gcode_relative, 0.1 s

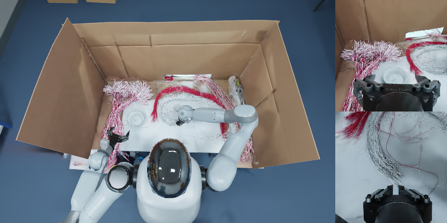R 394 -78 57, 4 4 -100, 58 -82 -1, 13. L 305 319 229, 79 -22 -56, -28 -96 -1, 101. Camera -17 3 1393, 36 1 -93, 3 -100 0

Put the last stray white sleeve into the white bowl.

T1 G91 G1 X1.4 Y-12.4 Z-6.1 A-0.6 B-0.1 C-0.3 S13.8
